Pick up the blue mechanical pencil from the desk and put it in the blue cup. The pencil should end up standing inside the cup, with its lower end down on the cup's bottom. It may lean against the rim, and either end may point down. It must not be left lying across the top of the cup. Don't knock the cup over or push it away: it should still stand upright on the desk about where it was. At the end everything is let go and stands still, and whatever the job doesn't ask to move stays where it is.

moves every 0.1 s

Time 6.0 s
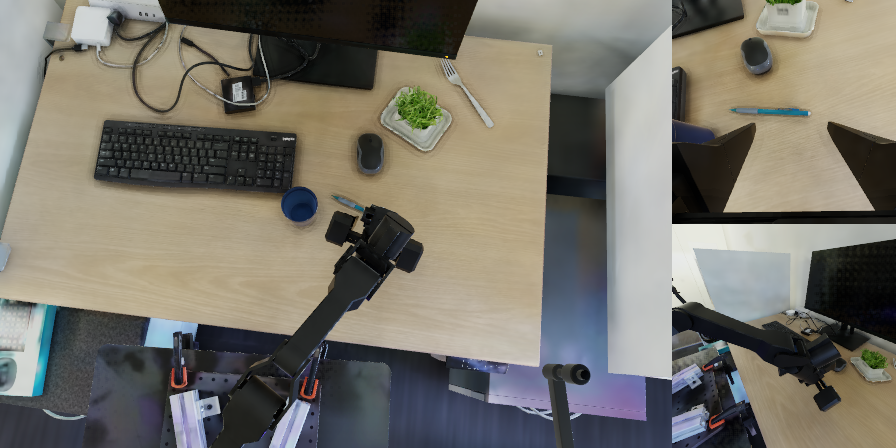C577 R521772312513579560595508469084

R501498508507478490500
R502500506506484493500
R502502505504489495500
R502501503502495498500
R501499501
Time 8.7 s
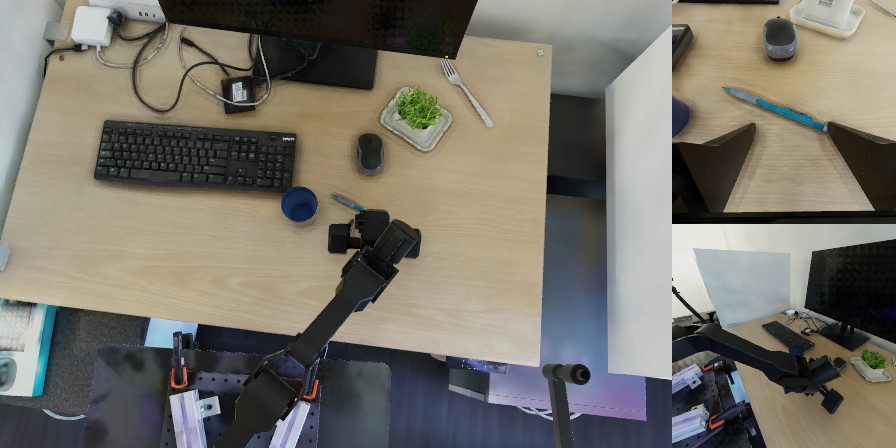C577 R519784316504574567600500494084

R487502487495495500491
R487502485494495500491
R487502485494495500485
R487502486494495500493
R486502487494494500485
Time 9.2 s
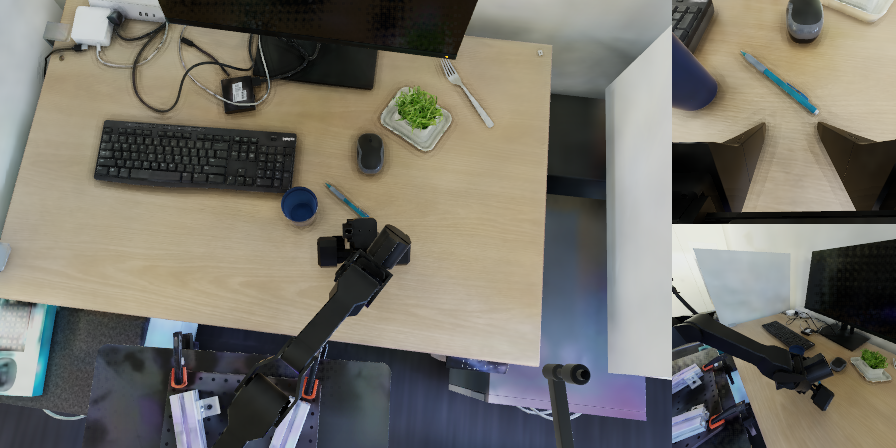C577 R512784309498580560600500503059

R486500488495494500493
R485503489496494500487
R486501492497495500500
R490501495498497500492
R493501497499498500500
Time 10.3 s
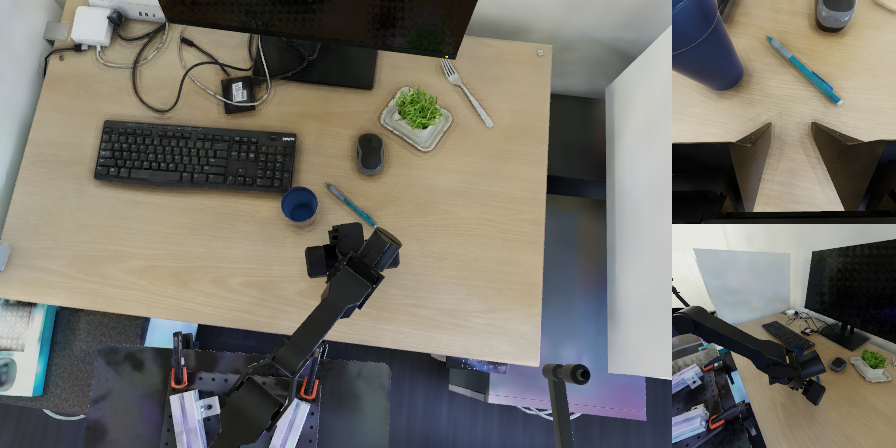C577 R507783305494583556599500510048

R517491513505507501500
R523493518506509502500
R522500521505508502500
R518507519504507502500
R509509515503504501500
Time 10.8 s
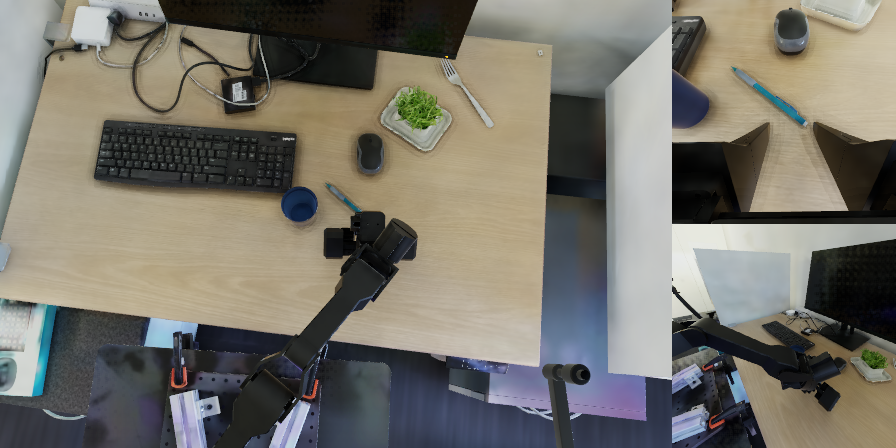C577 R516782314500578563600502497050

R503509510
R500507506
R500504503
R499505501
R498504500
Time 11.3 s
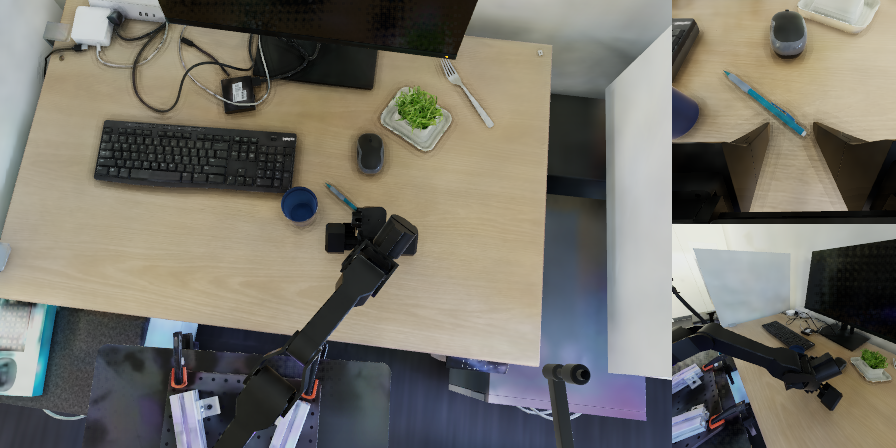C577 R517784316501576564600502496050

R498504500
R498503499
R497505499
R499504500
R499502500
R499502500
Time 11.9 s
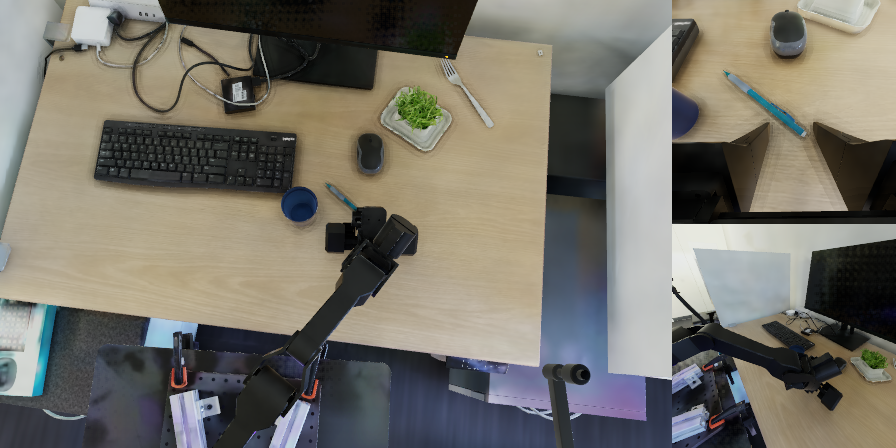C577 R517784317501576564600502496050

R499503499
hold
R499502500
R499503499
R499501500
R499503499
R500502499
R498502499
R496501500499500501500
R495501499
R493501498
R493501496498499500500
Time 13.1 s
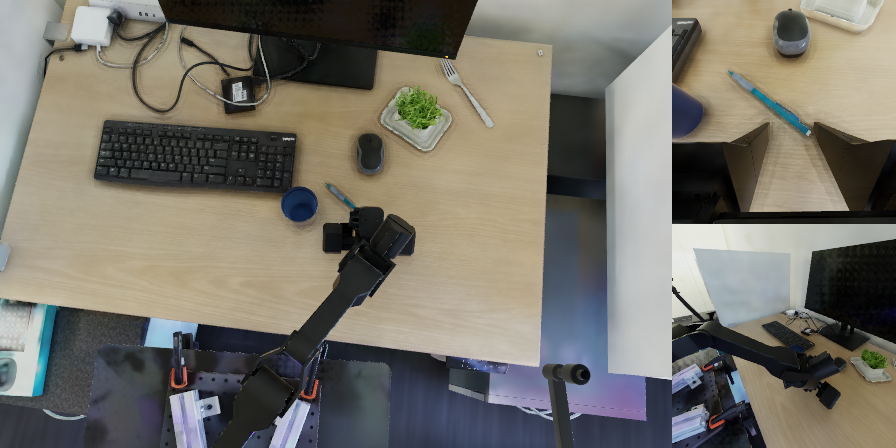C577 R516784316501577564600502496050

R494501496498498500500
R493501493498497500500
R491500491497497500500
R489500491497497500500
R488501491497497501500
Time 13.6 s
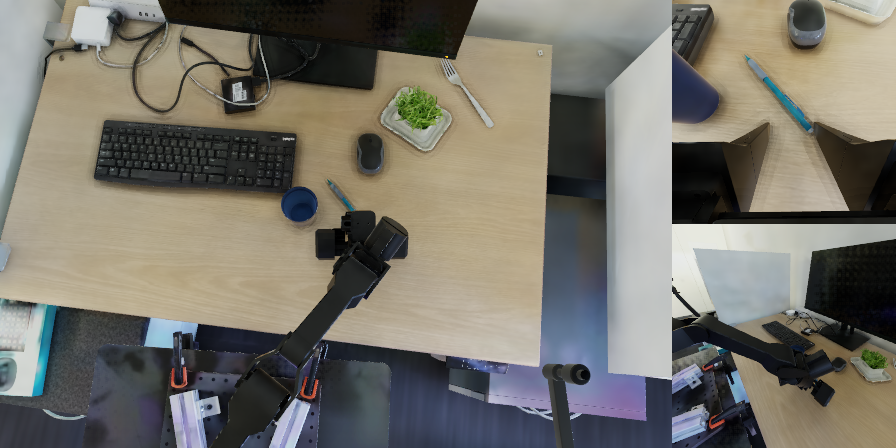C577 R511784313498580561600502501050

R489500491497497500500
R488502491497496500500
R487501491497496500500
R486500493497496500500
R486501494497497500500
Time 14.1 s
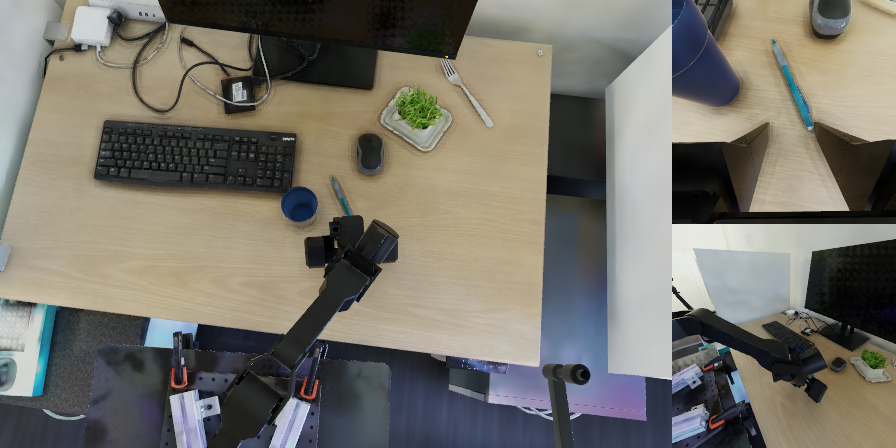C577 R505784309494582557600502507051

R488500495498497500500
R491501496498497500500
R494500497
R497500498
R498500500
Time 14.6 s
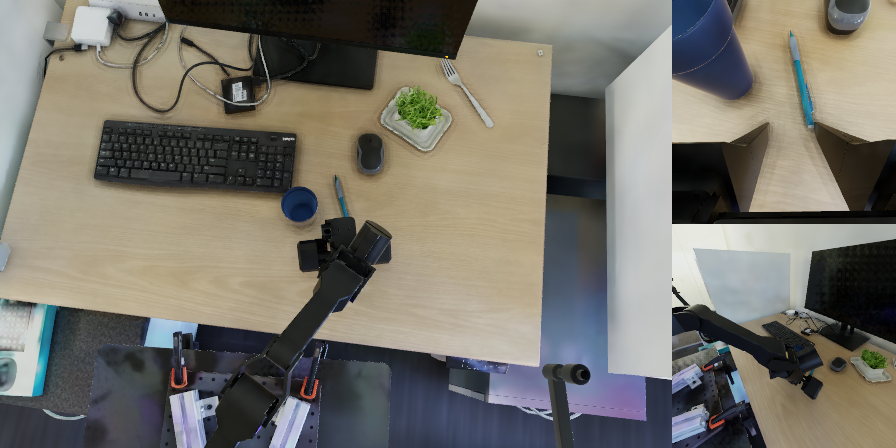C577 R502784308493583555599502510051

hold
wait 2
R504497503500499499500
R507496505500498498500
R509497509500498497493
R510498513501498496493
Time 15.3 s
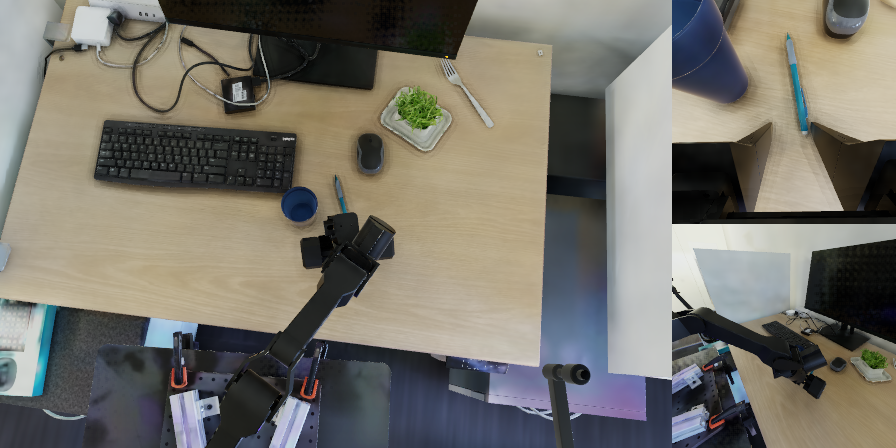C577 R504784310493584554599501512042

R507500513501498497490
R504502512501498497492
R502501508500498498487
R500500500500500500500
R500500500500500500500
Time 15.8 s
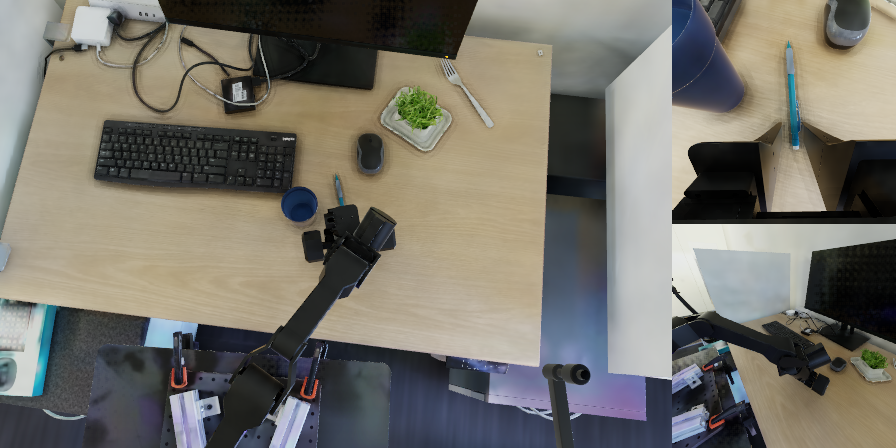C577 R504784313493584554599499515023

hold
hold
hold
hold
hold
R500501500500500500475
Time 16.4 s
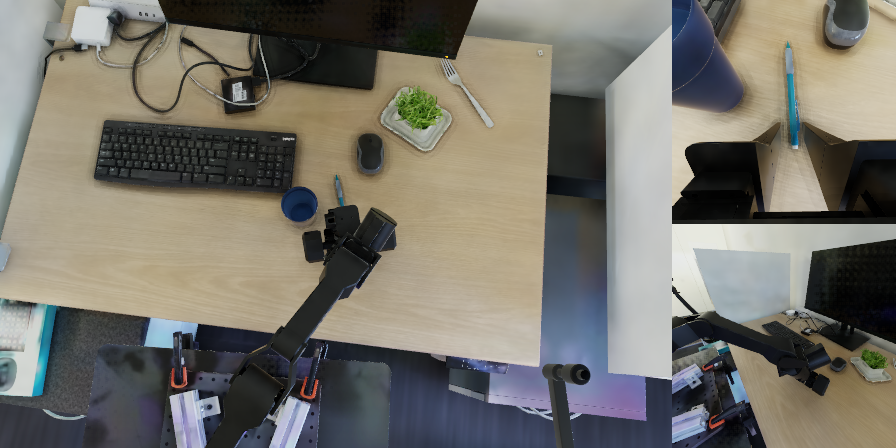C577 R504784313492584554599499515018

R501500499500500500475
R501494499501500499488
R502497499500500499492
R502500499500501500492
R502498500500501500492
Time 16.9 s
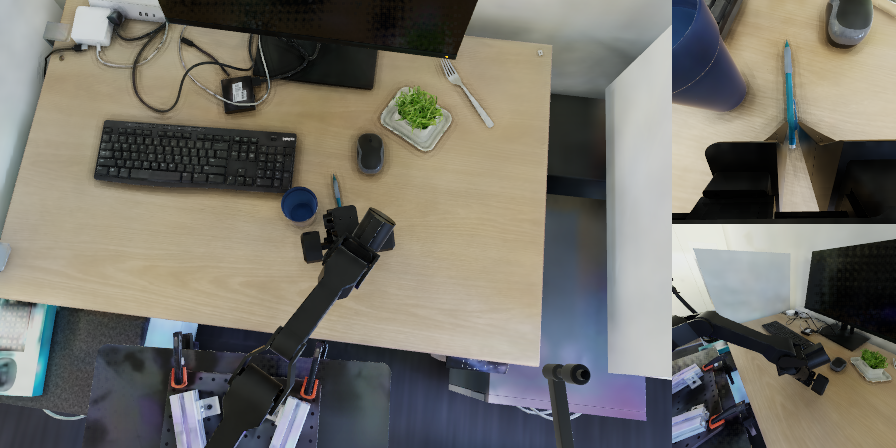C577 R504784313492584554599499515008

R502498500
hold
hold
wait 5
R498491499500499499492
R498481498
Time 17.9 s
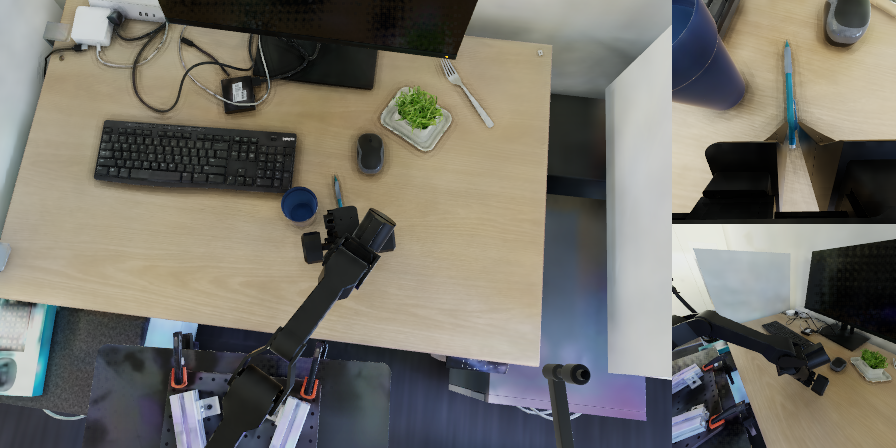C577 R504784312493584553599499515008

R496461499501494494492
R495448501501489489492
R492440503500481480492
R490438504500476474492
R487444504499473471492
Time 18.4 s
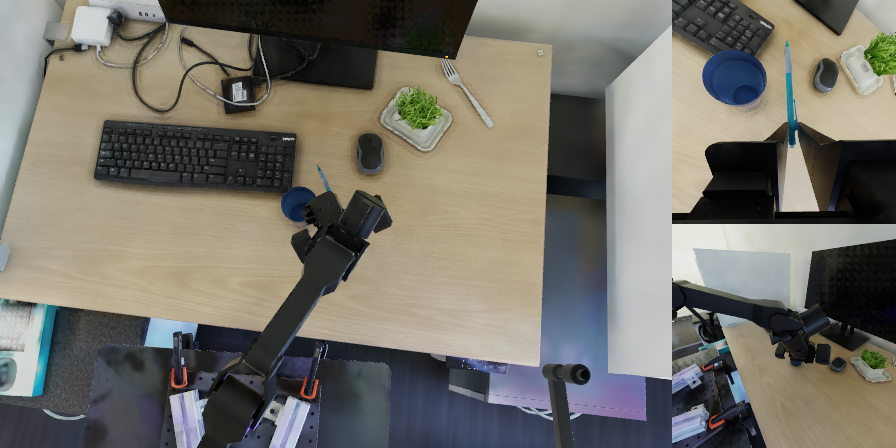C577 R501757313503585553586471542008

R489451504499472470492
R489460504497473470492
R490463505497473470492
R490467504496474470492
R489470505495474470492
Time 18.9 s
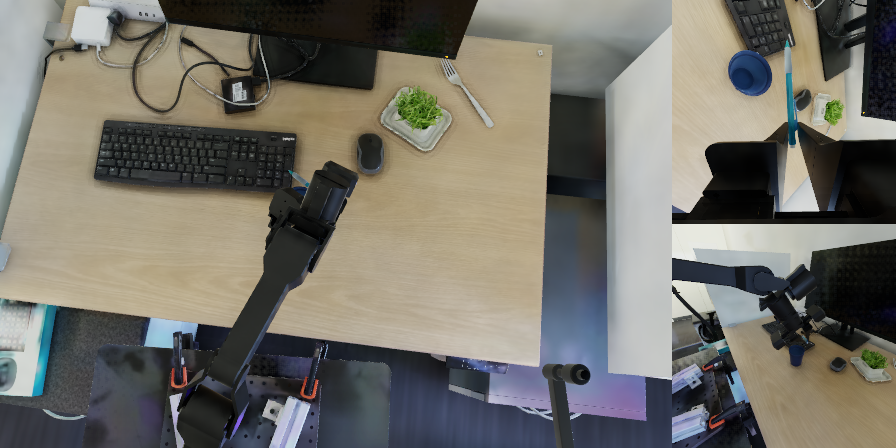C577 R496739316519582554534443575008

R489473504493474470492
R490476504493474470492
R490480504492475469492
R490483505491476469492
R491490505491479473492
